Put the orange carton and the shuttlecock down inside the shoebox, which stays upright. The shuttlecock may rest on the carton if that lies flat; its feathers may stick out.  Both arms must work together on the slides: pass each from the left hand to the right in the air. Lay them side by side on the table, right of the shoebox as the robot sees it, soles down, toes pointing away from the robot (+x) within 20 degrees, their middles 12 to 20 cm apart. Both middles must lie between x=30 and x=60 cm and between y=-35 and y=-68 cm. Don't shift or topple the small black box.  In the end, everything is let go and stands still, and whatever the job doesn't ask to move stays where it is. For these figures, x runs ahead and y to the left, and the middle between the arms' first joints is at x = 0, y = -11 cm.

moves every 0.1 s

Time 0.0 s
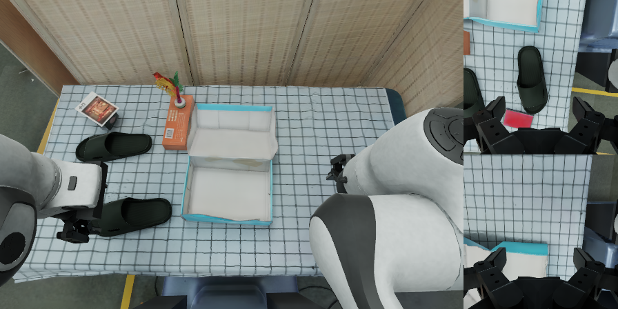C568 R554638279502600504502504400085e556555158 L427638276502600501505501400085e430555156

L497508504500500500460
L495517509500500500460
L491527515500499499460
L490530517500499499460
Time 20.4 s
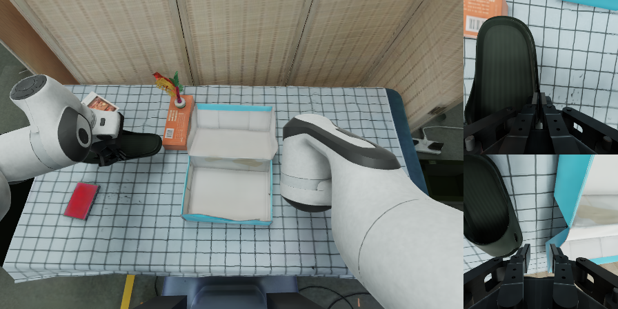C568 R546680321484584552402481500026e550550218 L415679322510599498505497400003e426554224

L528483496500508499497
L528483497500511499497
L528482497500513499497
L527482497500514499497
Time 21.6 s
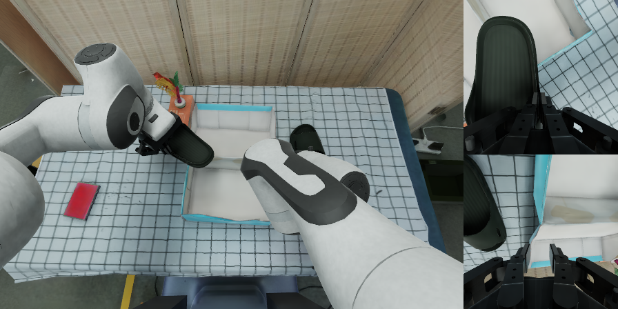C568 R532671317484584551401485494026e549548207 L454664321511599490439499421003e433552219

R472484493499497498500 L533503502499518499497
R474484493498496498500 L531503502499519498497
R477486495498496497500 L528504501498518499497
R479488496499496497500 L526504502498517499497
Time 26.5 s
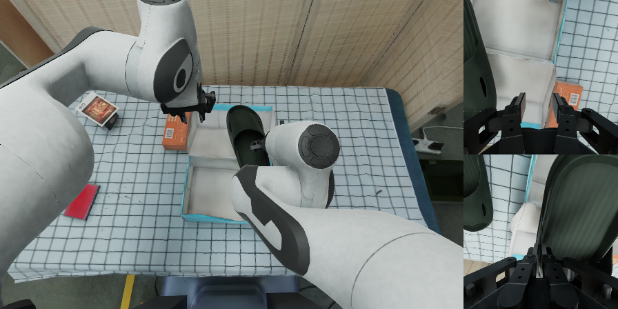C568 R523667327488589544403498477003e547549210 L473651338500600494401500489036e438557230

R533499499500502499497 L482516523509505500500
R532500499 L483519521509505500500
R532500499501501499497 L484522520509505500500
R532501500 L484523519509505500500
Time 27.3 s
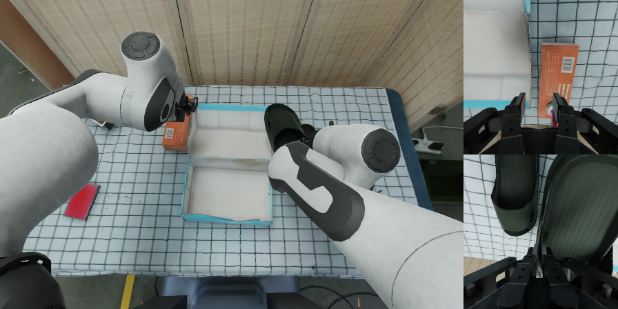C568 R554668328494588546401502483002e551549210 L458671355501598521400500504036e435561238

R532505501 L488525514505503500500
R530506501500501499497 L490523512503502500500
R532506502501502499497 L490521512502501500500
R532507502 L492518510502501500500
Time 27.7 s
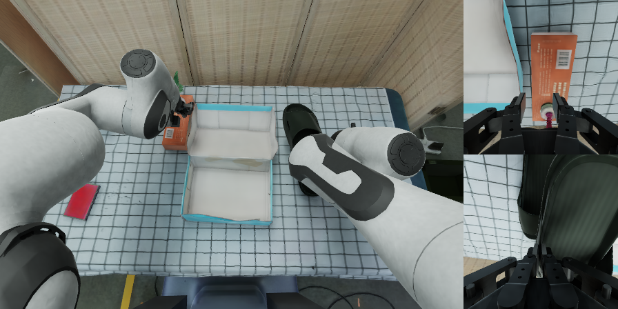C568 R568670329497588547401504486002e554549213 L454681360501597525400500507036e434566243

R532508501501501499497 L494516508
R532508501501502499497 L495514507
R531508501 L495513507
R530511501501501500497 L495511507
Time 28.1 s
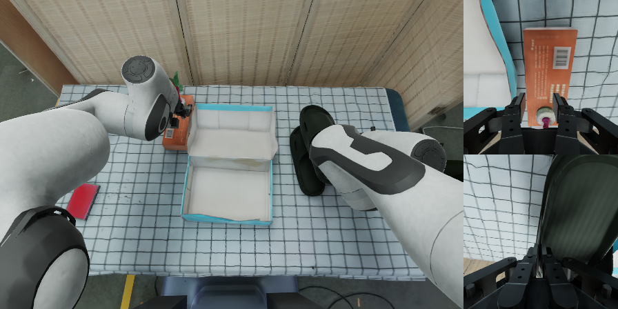C568 R581673329500587549401506489002e558550218 L452687362502597525400500507036e434569247

R531511502501501500497 L495510505
R531512502501501499497 L496509504
R529513502501502499497 L497508504
R528515502 L497507504
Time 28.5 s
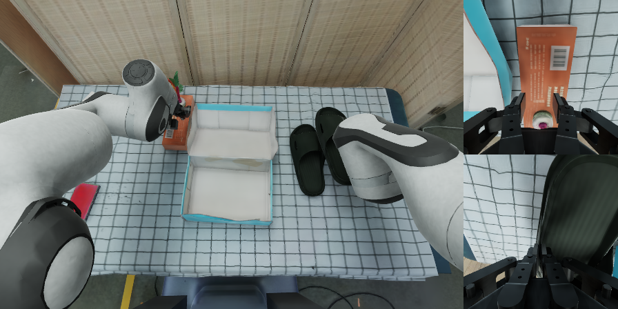C568 R595679329502587550401508491002e564553224 L450691364502597525400500507036e433572250

R528516502500501500497 L497505504
R528518502501501499497 L498502502
R526518502
R520519502e517512516
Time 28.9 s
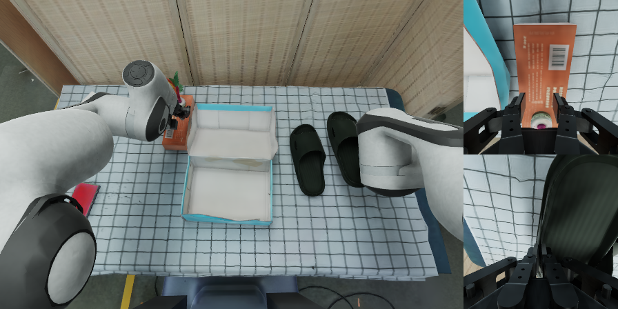C568 R607686329504587550401509493002e572557230 L450692364502597526400500507036e433572251

R518517502e515511514
R513516502
R512516502
R511515501
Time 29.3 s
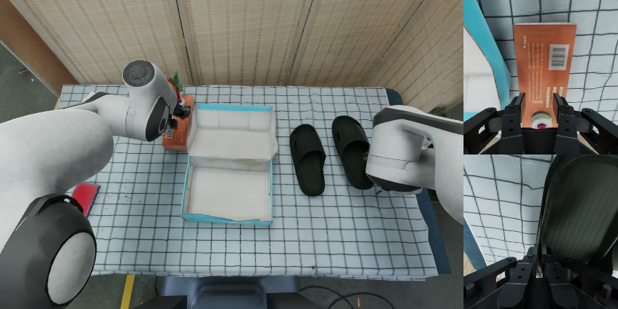C568 R613693330504587550401509492002e578561234 L450692364502597526400500507036e433572251

R508512502
R503506502
R502506502
R502507501
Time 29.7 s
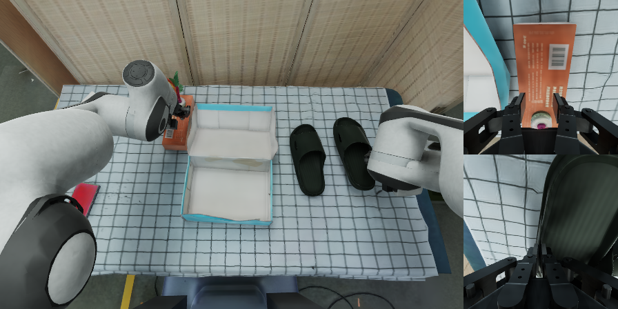C568 R615696330504587550401509492002e582564236 L450692364501597526400500507036e433572251

R503508501
R503506502
R501505502
R500505502
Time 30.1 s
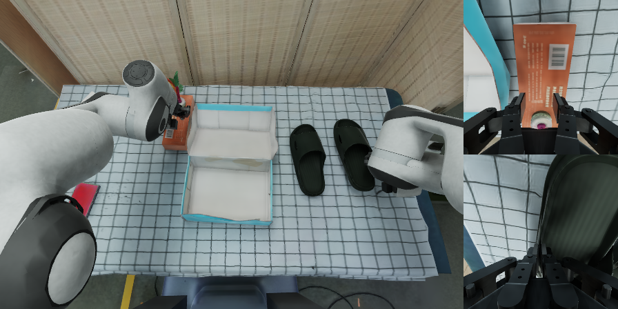C568 R616699330504587550401509492002e584566237 L450692364501597526400500507036e433572251

R502506501
R503506501
R501504501
R499502502
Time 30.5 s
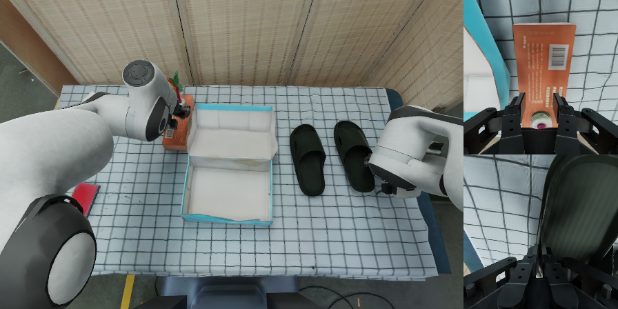C568 R617701329504587550401509492002e586567238 L450692364501597526400500507036e433572251

R498499502
R498499502
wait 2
R499503501 L498508500
R499506501 L496515500
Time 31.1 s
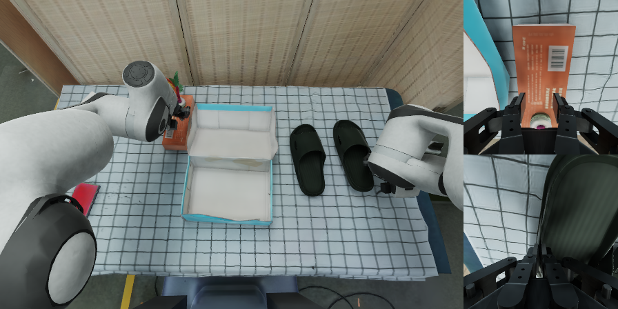C568 R617701330504586550401508492002e586568239 L449694364501597525400499507036e433573251

R499511502501501499497 L495523501
R499513503 L496524501
R499512503 L498518502
R500510502 L499512502
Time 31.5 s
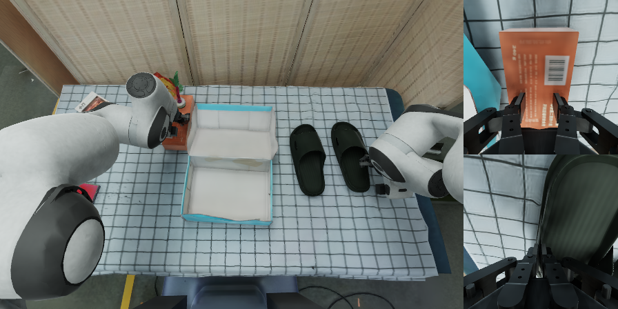C568 R616706330505586551401509494002e588571242 L448702363501597525400499507036e433577254

R499506501 L493506503
R500505501 L486505503
R500505500500499500524 L481505502
R500504500500499500524 L482505500
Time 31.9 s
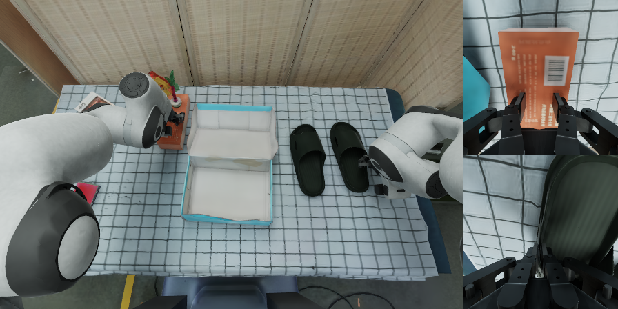C568 R616707331505586551401509493009e587572243 L443702364501597526400499507036e431577254

R500503500499500500522 L491500499
R500501500500500500513 L496494499
R500493496 L501489499500500499540
R499486491 L505485500500500499540
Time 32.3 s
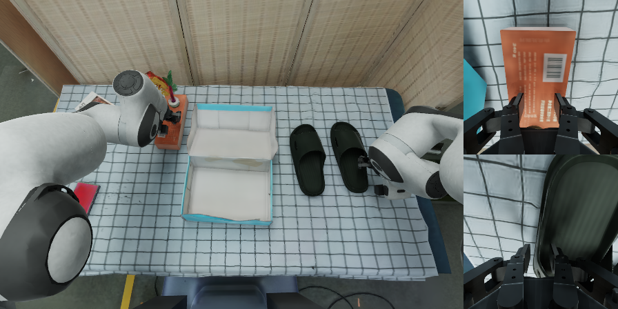C568 R616707330505586551401509493026e587572243 L441700364501597526400499507040e430576254

R499476487 L505492499500500499540
R497474486 L502499499500500499537
R497476491 L500502500500500499528
R498478495 L500501501500500499520
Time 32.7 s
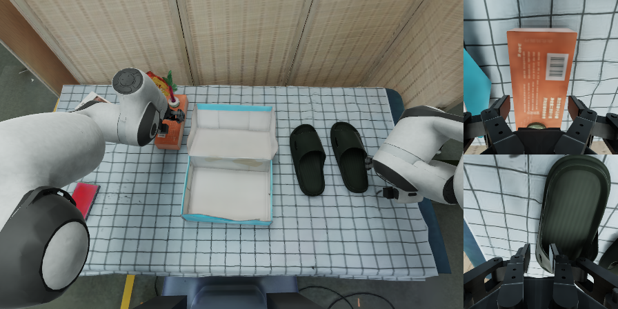C568 R616696326505586552401510493026e584563234 L442697364501597526400500506078e430574252

R499480499e480485489 L501500502500500500511
R498482498e478486491
R498484499
R499487499
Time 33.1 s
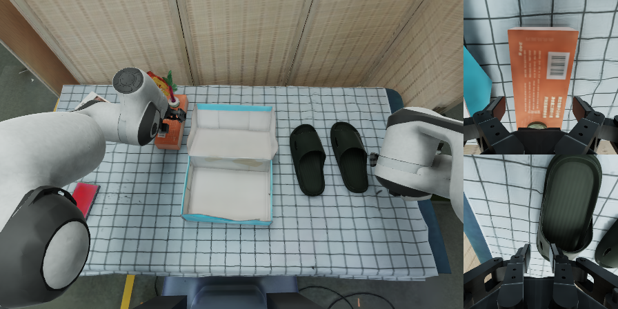C568 R616689326505586552401510493026e578559230 L442697364502597526400500506085e430574252

R500494498
R500494499
R499493499
R499492500
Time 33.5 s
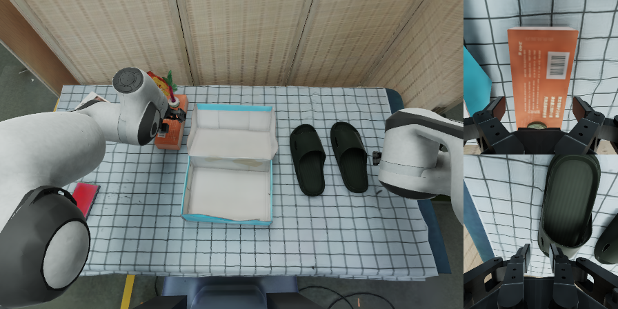C568 R616685326505586551401509493026e575557228 L442698364501597526400500506085e430574253

R499494499
R500495499
R500495499
R498494499
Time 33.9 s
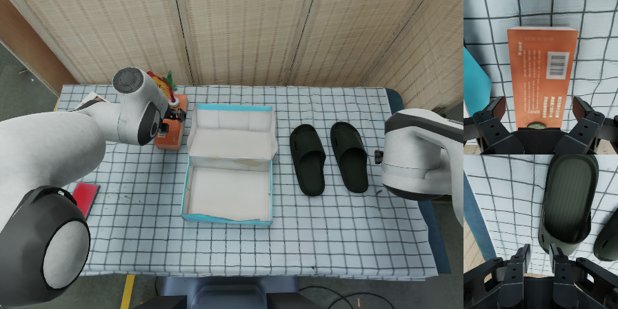C568 R616683326505586551401509493026e574556227 L442698364501597526400500506085e430574253

R498494499
R499496499
hold
hold
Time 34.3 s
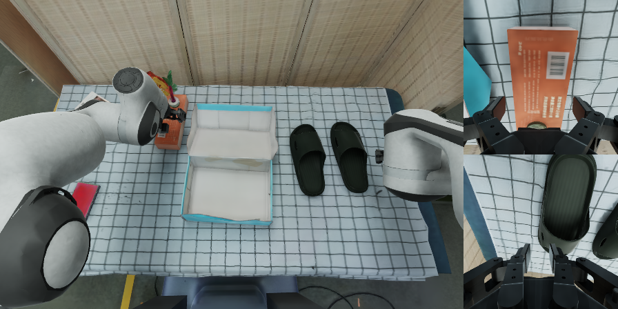C568 R616682325505586551401509493026e573555226 L442698364501597526400500506085e430574253

hold
hold
hold
L499507500500501499500
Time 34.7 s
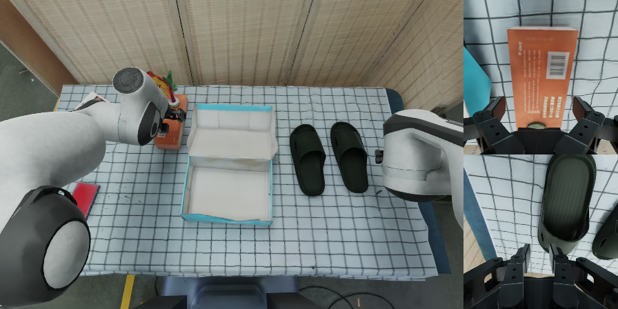C568 R616682325504586551401509493026e572555226 L442698364501597526400500506085e430574253

L499513501
L499518502500502499500
L501518503
L501515502
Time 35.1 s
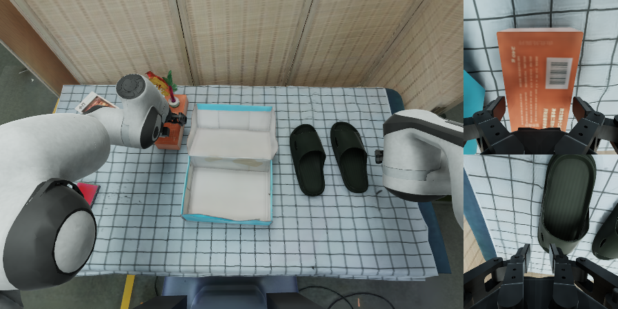C568 R616682325504586551401509493026e572555226 L442705364502597525400500508085e429579256

L501514501
L500512500
L500511500
L500506501501500500460
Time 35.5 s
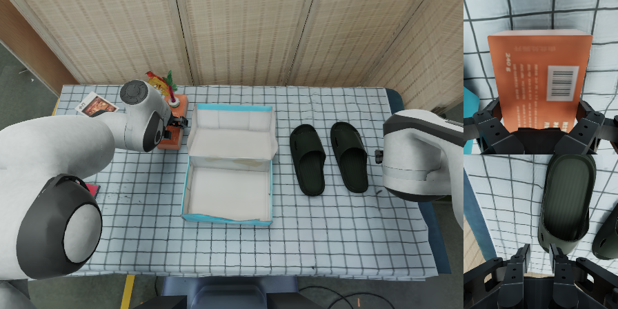C568 R616682325504586551401509493026e572555226 L442710364503597525400500508083e429581258

L500502501501500500460
L500500500500500500460
L500502499500500500460
L500502499500500500460
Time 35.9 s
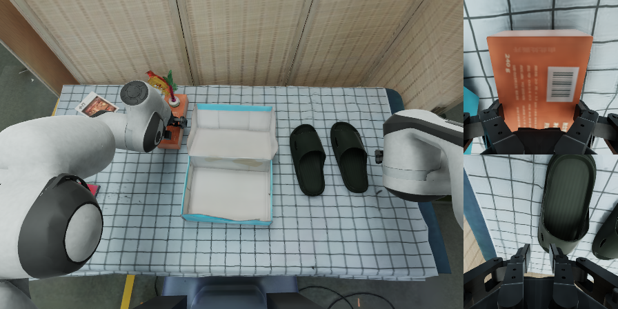C568 R616682325504586551401509493026e572555226 L442710365503597526400500508076e429581258

L500502499500500500460
L500497499
L500491499
L500479500500497500490
L500468502500494500490
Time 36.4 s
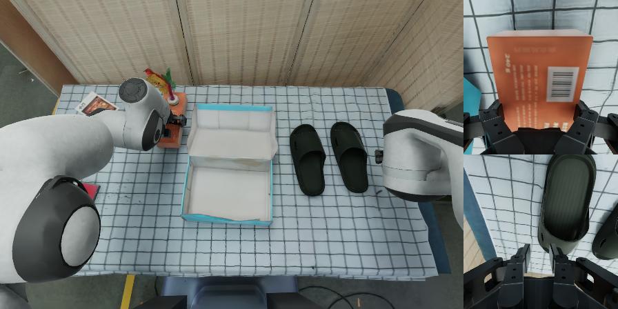C568 R616682325504586551401509493026e572555226 L442705365502596526400500505076e430579256

L501460503500491500490
L502458502500489500490
L502463501500490500490
L502467500500491500490
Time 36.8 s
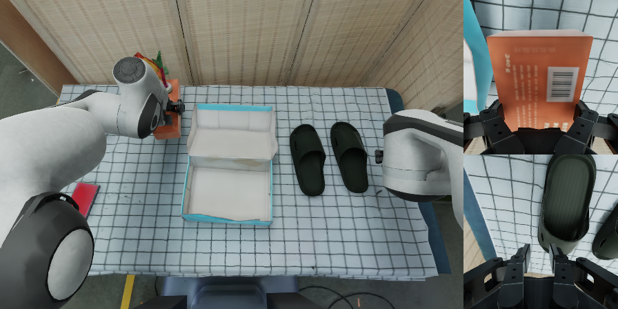C568 R616682325504586551401509493026e572555226 L442690366498596526400500490076e432572250

L501478500500494500490
L501484500500496500490
L501492500
L500496500
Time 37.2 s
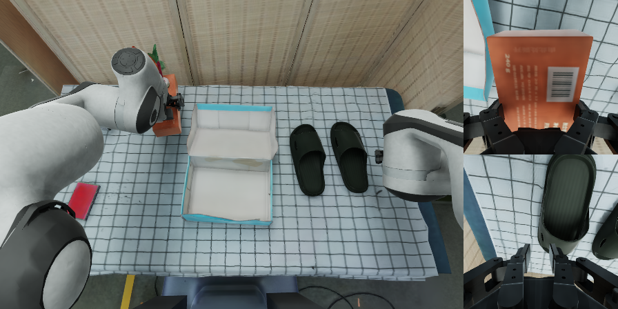C568 R616682325504586551401509493026e572555226 L443685366496597526401500485076e433570248

hold
L500498500
L501498501
L501498501
L500498500
L500498500
hold
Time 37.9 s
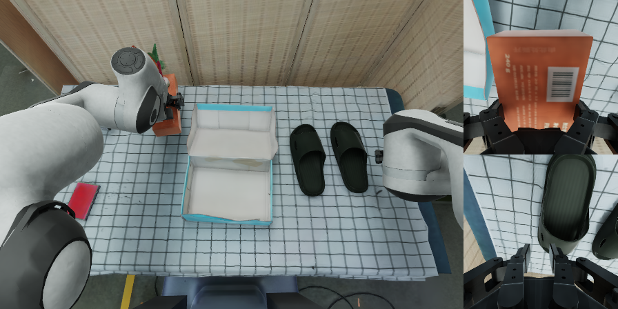C568 R616682325504586551401509493026e572555226 L443684366496596526401500485076e434570248

hold
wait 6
L500494499
L500487498
L503475494500498500490
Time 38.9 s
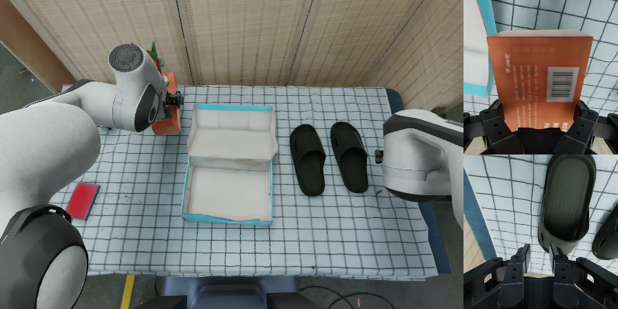C568 R616682325504586551401509493026e572555226 L443680366496596526401501485076e434568246

L505469491499497500490
L512467484499495500490
L517468480500492501490
L520477477500491501490
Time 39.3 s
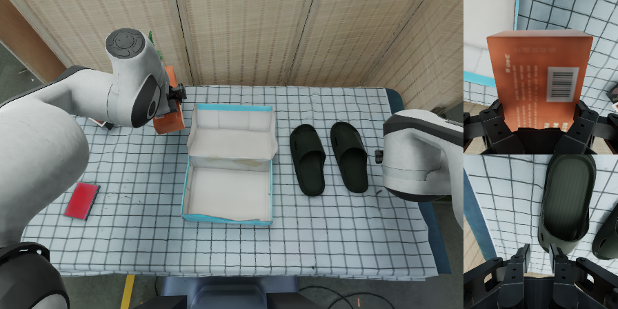C568 R616682325504586551401509493026e572555226 L449667359494597525403501476076e435561237

L519483478500490501490
L518489479500489501490
L518490479501487501490
L521492477500486501490
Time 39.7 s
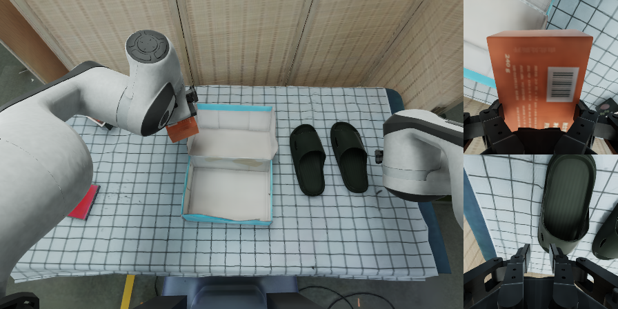C568 R616682325504586551401509493026e572555226 L458661350490597523409501459076e438557229

L520494477500485501490
L520496478500484501490
L521497478501484501490
L521499477500484501490
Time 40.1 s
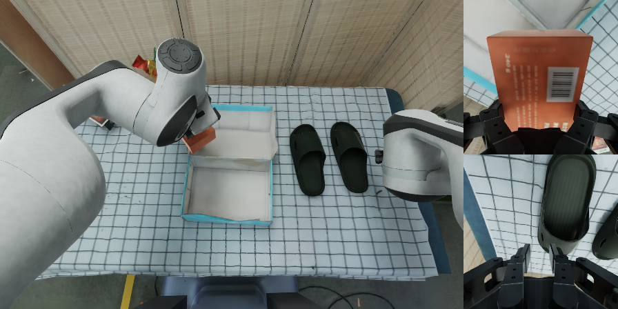C568 R616682325504586551401509493026e572555226 L468660340484597520421500439076e440554224

L521500477500484501490
L521502478500483501490
L521502478501483501490
L521504477501484501490
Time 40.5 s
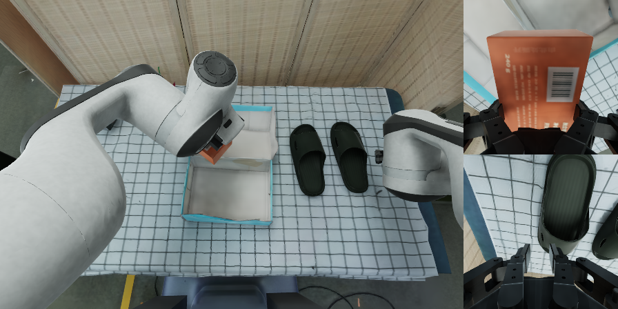C568 R616682325504586551401509493026e572555226 L477661331480597515439500421076e443554221

L521505477501484501490
L520507477500484501490
L520509478500484501490
L520511479500484500490
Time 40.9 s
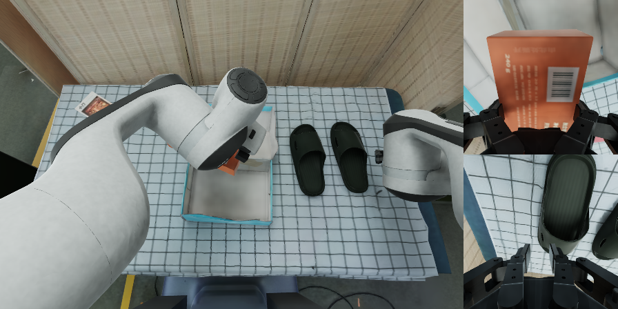C568 R616682325504586551401509493026e572555226 L486664321476597510460499408076e445554220

L521513479500485500490
L519515479500486500490
L518516479501486501490
L517519480501487500490
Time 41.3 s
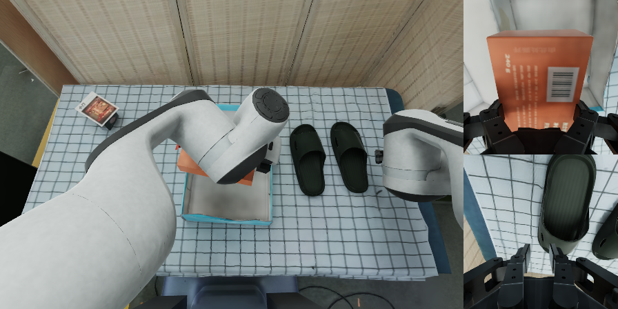C568 R616682325504586551401509493026e572555226 L493669313475597505478499402076e448555221

L516521481500488500490
L514524484500490500490
L512526485500492500490
L509529487501495500490
